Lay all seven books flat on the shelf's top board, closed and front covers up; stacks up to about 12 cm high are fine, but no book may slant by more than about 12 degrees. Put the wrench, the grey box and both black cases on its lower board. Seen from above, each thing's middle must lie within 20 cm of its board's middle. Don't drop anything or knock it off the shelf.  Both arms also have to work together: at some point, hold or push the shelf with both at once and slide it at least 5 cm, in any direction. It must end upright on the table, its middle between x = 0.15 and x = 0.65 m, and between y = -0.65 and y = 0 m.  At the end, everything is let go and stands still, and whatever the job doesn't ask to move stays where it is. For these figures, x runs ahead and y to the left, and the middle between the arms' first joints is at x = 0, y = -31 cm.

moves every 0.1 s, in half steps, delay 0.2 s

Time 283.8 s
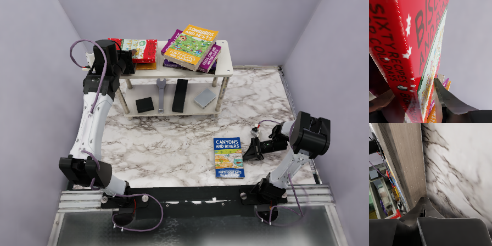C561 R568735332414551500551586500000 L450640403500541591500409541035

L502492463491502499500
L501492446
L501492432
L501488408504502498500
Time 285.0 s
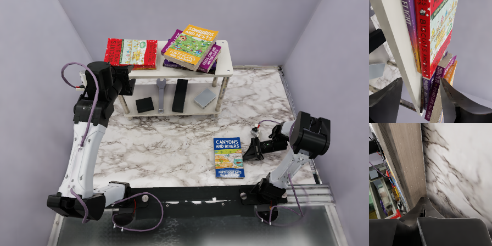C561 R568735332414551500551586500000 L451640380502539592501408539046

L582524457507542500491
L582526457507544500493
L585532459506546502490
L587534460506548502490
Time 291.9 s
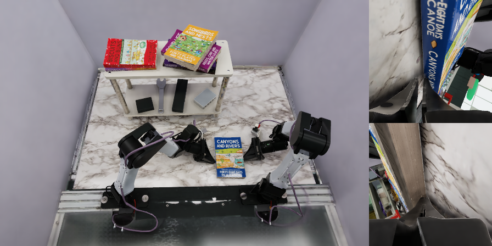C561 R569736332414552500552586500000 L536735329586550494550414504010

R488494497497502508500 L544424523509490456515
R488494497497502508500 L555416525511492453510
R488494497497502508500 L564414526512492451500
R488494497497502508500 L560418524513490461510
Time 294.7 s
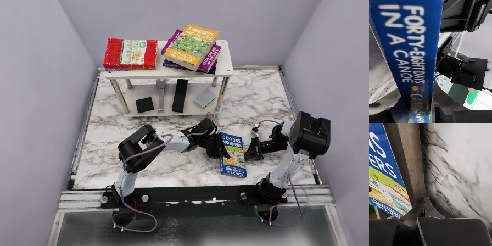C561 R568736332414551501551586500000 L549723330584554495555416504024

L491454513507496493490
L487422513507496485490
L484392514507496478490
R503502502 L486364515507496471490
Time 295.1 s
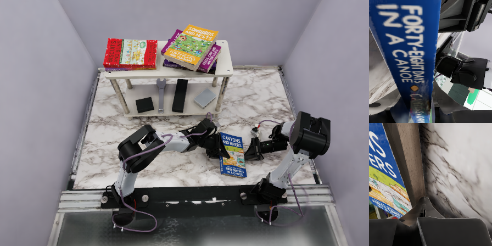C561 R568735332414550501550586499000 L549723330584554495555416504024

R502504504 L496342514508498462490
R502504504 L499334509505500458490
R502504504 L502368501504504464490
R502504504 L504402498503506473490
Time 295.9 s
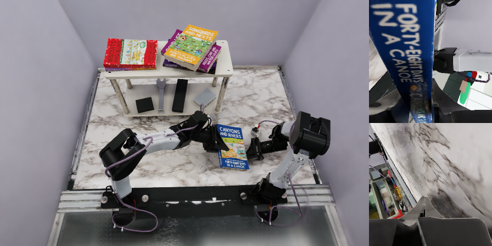C561 R568735331413550500550587498000 L545705332589545500545411505023

L508446503506504483490
L508450503508504484490
L507462504506502487490
L507476504504500493490
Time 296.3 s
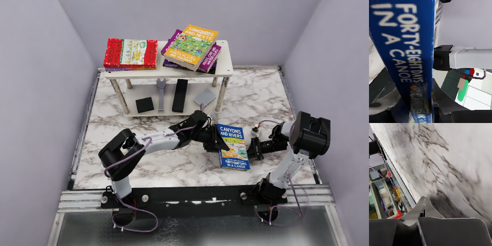C561 R568735332414550501550586499000 L545702332591542498542409505023

L505490503
L504498505
L502498504
L502498504
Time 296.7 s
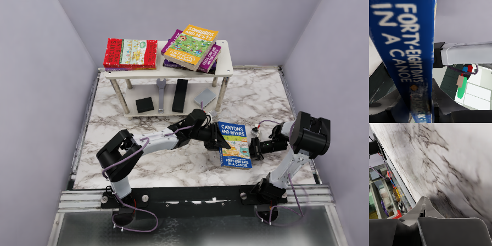C561 R568735332414550501550586499000 L546698332593537498537407503023

L502498504
L502498504
L502498504
L502500504
hold
L501506503
L499506502
L499506502
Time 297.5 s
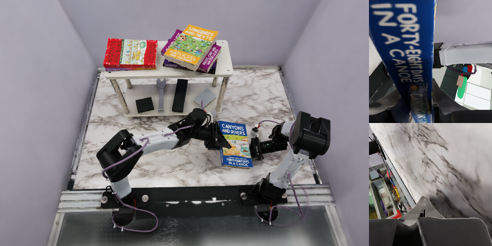C561 R568736331414551501551586499000 L546697332593537498537407502023

L500504500
hold
hold
hold
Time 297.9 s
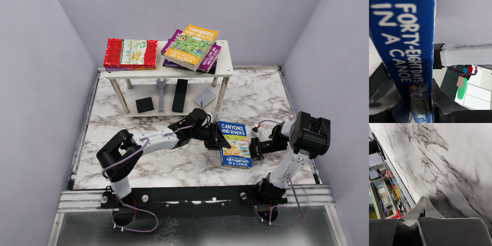C561 R568736332414551501551586500000 L546698332593538499538407503023

hold
L490472496504496498490
L480444494507492497490
L469418492510488495490
L472424492509488494490
L469428492509486494490
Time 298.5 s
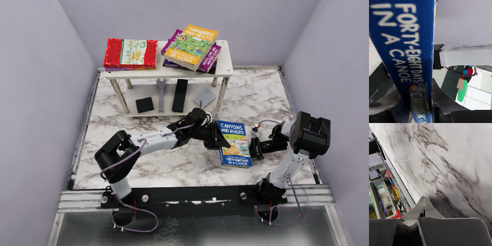C561 R568736332414551501551586500000 L545695332592538501538408502023

L467442496506484499490
L462446497502482501490
L468460498500484500490
L465450499501484498490
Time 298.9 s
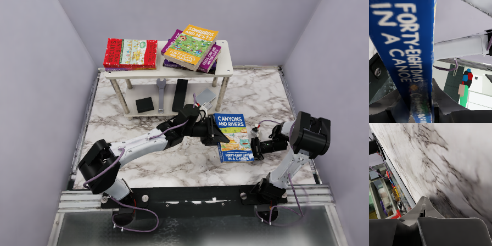C561 R568736332414551501551586499000 L540680332594532509533406497023

L463446505502482497490
L457438508502478497490
L465446511503480495490
L463436517503478492490
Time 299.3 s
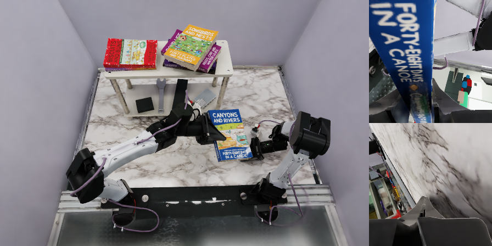C561 R568736332414551501551586499000 L535671330594530516531405497023

L460434522504478490490
L453432525503474492490
L463444521503478492490
R507488500499504497500 L461438520504478490490
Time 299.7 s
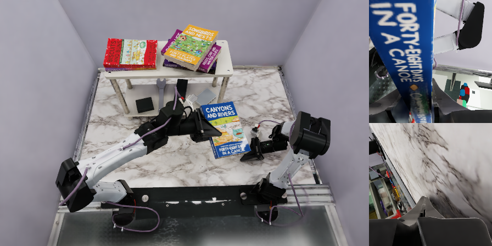C561 R568736332414551501551586499000 L529661331593526525528404496023

R513476501500508496500 L459436524502478489490
R521464501500512493500 L451434528502474489490
R519466503500510493500 L459444526501476491490
R519466500497512493500 L459440526503476488490
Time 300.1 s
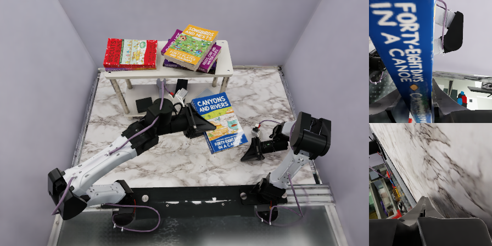C561 R569734332414551502551586499000 L523651332592521533524403495023

R518466497493512493500 L457438527501476487490
R522460495493516493500 L451436533501472487490
R518466497493514493500 L459448531500476488490
R518464497494514494500 L458442533501474487490
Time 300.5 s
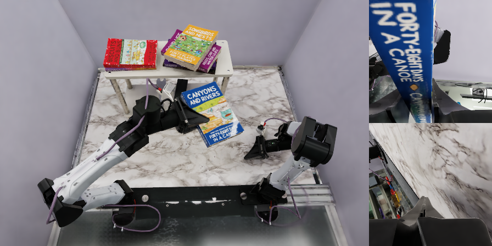C561 R572729332416554507554584498000 L516641334589515543519402495023

R519464496492514495500 L454440535501474487490
R522460495493516493500 L448436540499470487490
R518466497494512494500 L458448537500474488490
R509478496493508496500 L454446539500472488490
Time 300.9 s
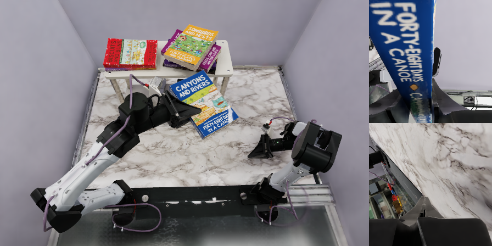C561 R575724332419557512557582494000 L509632337585509552514401495023

R502490497491504499500 L452450543500470488490
R500498496493504500500 L445446553499466487490
R501498498496504500500 L456456548499472487490
L453456551499470487490
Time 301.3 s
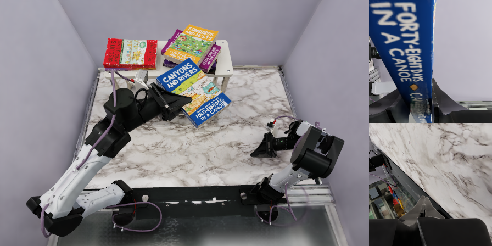C561 R576721332420559514558581492000 L502623341578504562509401494023

L450460556498468489490
L444456566498464489490
L438458579498460489490
L440468590495458490490
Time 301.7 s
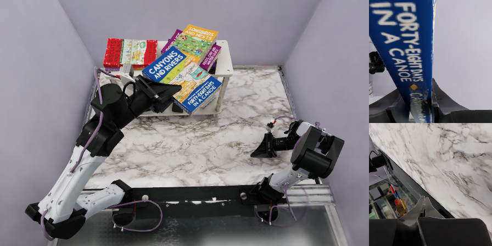C561 R576721332420559514558581490000 L493615345569499572505400494023

L446484596491460492490
L446500603487460494490
L444508607487460494490
L441510607487460494490
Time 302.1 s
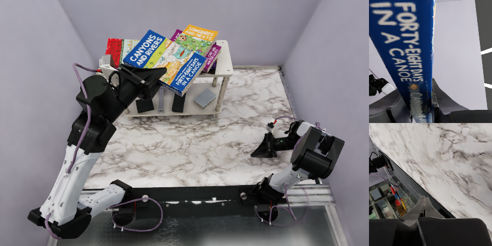C561 R577721332421559514558580490000 L483607354555495584501400493023

L458510585489470495490
L457514582489470495490
L454520584488470497490
L442522596488466497490
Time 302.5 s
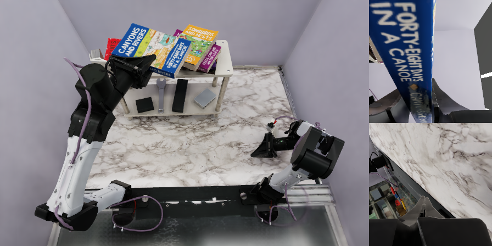C561 R577721332421559514558580490000 L475607365540499592501400498023

L450522587489470498490
L450532587489470498490
L449536584488470500490
L439536589488468500490
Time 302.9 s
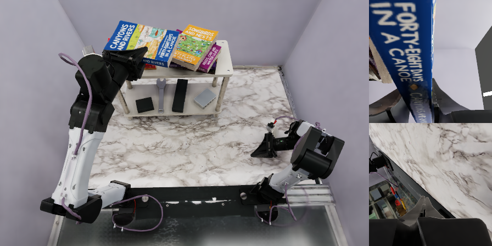C561 R577721332421559514558580490000 L468609374528503596501400503023

L447530580489472498490
L447538580487472499490
L448546578486474500490
L448546578486474500490
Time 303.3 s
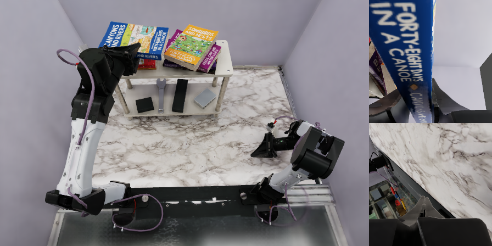C561 R577721332421559514558580490000 L461613382516508598501400508023

L447558583483476501490
L456564576481480500490
L468556565484484499490
L478552557484488499490
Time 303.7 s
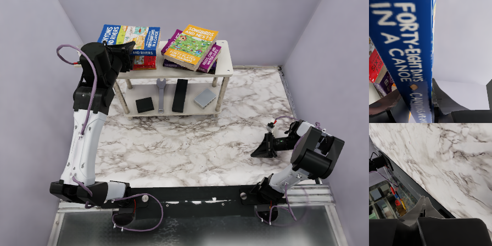C561 R577721332421559514558580490000 L454618390507515599501401515023

L485544550487490499490
L487536546489492498490
L488536542489492498490
L486532536491492499490
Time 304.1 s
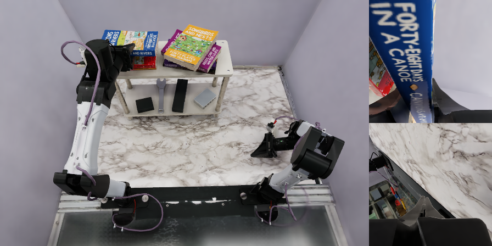C561 R577721332421559514558580490000 L452625396504523597501403523023

L487530532491492499490
L488530530491492499490
L488530530491494499490
L487534532491494499490
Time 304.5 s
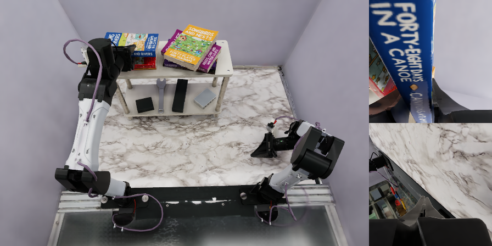C561 R577721332421559514558580490000 L452628397504527596501404527023

L487536532491494499490
L491532530492494497490
L492526528494494498490
L493522526497494498490
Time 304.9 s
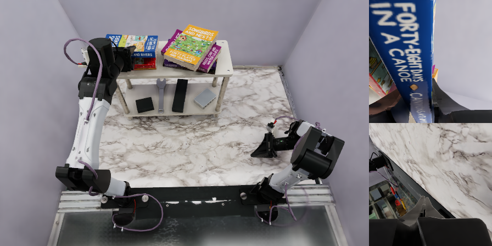C561 R577721332421559514558580490000 L452630398503530595501405530023

L493520526497494498490
L493518526
L493518526
L492516523
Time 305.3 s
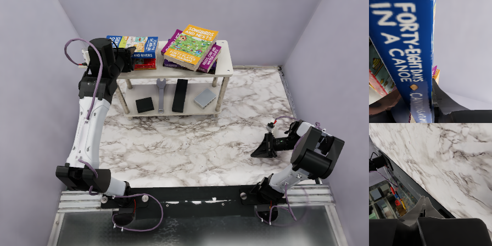C561 R577721332421559514558580490000 L452631398503531595501405531023

L494510517
L492508512
L493508507
L495508504
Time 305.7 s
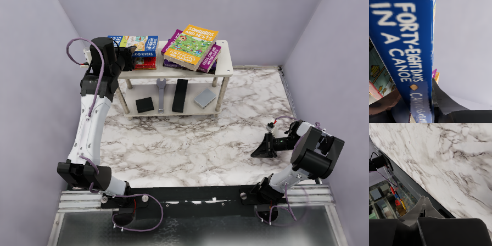C561 R577721332421559514558580490000 L452632401502532595499405532023

L496508500
L496508500
L496508500
L497506498
L498508499
L498506499
L498506499
L498506499
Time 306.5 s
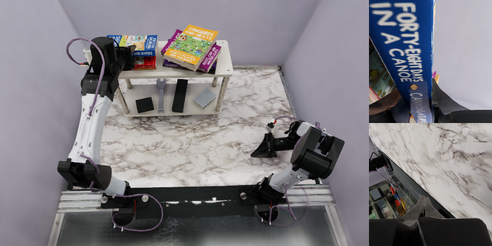C561 R577721332421559514559580490000 L451632401501531595499405531023

L501506498
L501506498
L501506498
L501506498
L501506498
L501506498
L502508501493502500504
L501510506487502501500
L502512508483502501514
L502516508478502500510
L503520507477502499524
L505522503477502499515
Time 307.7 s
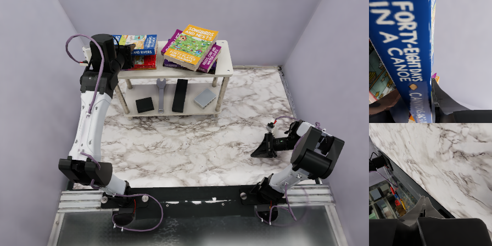C561 R577721332421559514559580490000 L450632402500535594499406535029

L506520487479504499515
L507518471484504499500
L508514453489504498500
L509506442492504497500
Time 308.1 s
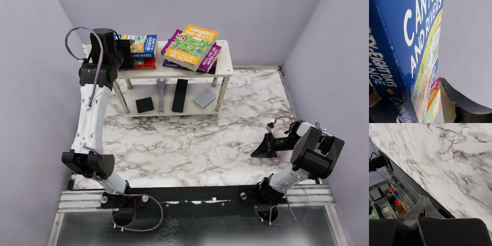C561 R577721332421559514559580490000 L450633403499542591500409542050

L509496423501504498500
L510490407507504497500
L510484395515504498500
L513476394521504497500
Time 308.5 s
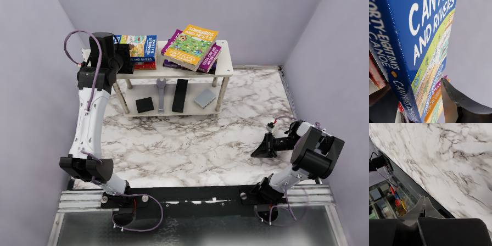C561 R577721332421559514559580490000 L449635398498545589500411545052

L516474420523506498500
L518480424518506497500
L517494425510506499500
L517510435501506498500
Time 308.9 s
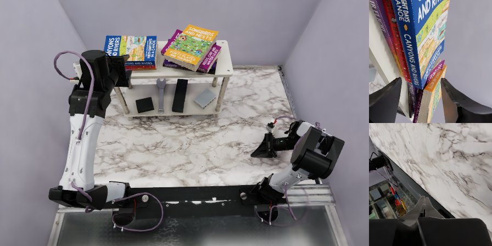C561 R577721332421559514559580490000 L448630382498535594499406535052

L516510423498506499500
L514514421494506498500
L514526421488504500500
L512534444487504499500
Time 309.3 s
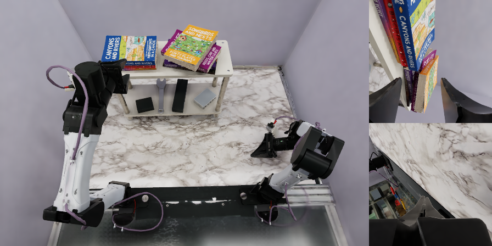C561 R577721332421559514559580490000 L449625372498528596499404528052

L512540455484504499500
L509546463482504498500
L513546465482504498500
L514542464485506498500
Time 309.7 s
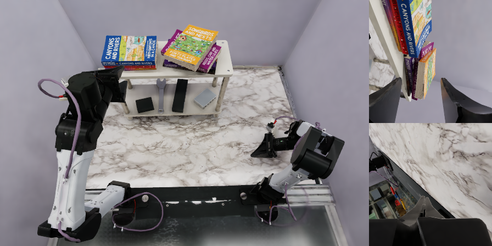C561 R577721332421559514559580490000 L449623362498526597500403526052

L513538468485504498500
L513538473485504498500
L512540477485504498500
L512538477485504498500
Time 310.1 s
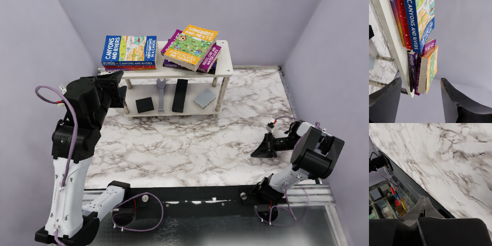C561 R577721332421559514559580490000 L449623358498526596500404526052

L511534476487504499500
L511534479487506499500
L510534488487506499500
L512534493487504499500
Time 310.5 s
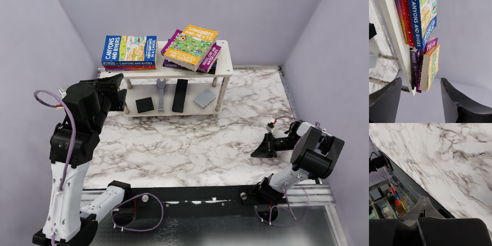C561 R577721332421559514559580490000 L449624355498527596500404527052

L513534494487506499500
L515534495487506499500
L514532497488506497500
L514530497489506498500
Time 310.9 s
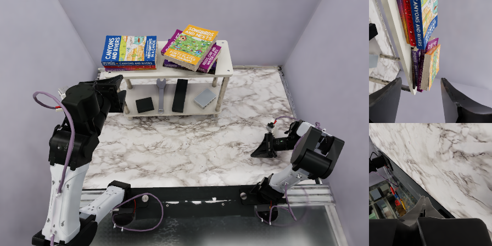C561 R577721332421559514559580490000 L449624354498528596500404528052

L511524498492504497500
L508516498494504498500
L504504498
hold
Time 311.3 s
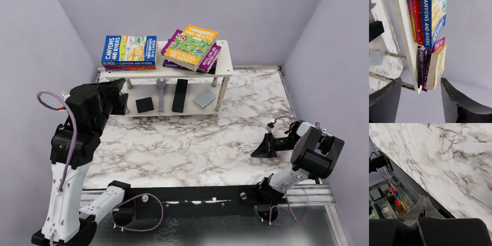C561 R577721332421559514559580490000 L450628354499532595500405532052

L501496498
L501494498
L500494500
L497494501
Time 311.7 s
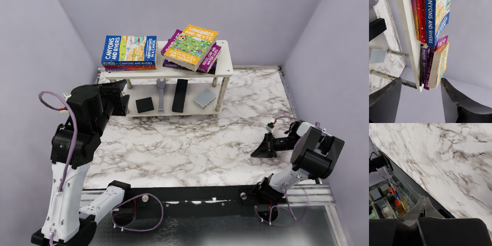C561 R577721332421559514559580490000 L450629354500534594500406534052

L498494499
L500494500
L500496500
L500494500
L500496500
L500496500
L500494500
L500496500
L497496501
L497496501
L500496500
R500500500500500500540 L500496500
R500500500500500500540 L500496500
R500500500500500500540 L500496500
R502500501500500500515 L500496500
R500500500500500500511 L500496500
L500496500
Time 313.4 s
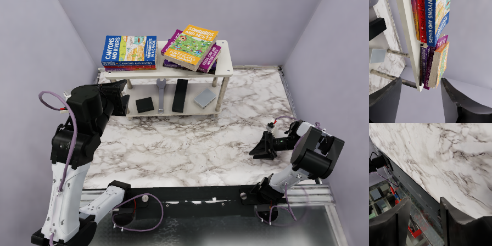C561 R577721332421559514559580490044 L451629354500534594500406534052

L500496500
hold
hold
hold
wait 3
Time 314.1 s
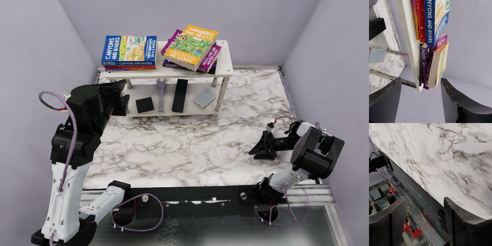C561 R577721332421559514559580490052 L451629354500533594500406533052

hold
hold
hold
hold
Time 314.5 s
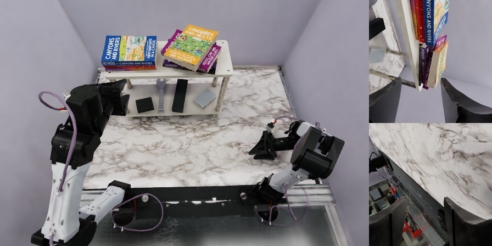C561 R577721332421559514559580490052 L451628354500533594500406533052

hold
hold
hold
hold
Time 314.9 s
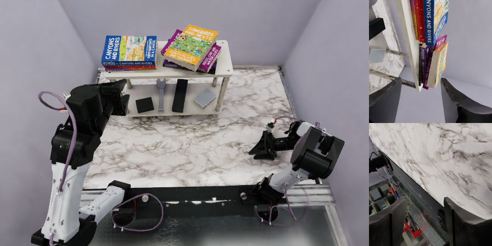C561 R577721332421559514559580490052 L451628354500533594500406533052

hold
hold
hold
hold
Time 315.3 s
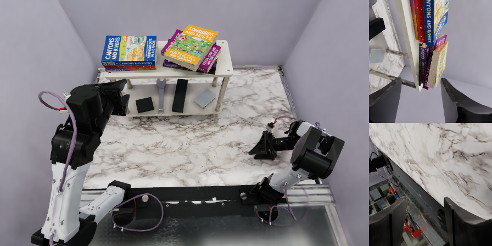C561 R577721332421559514559580490052 L451628354500533594500406533052

done
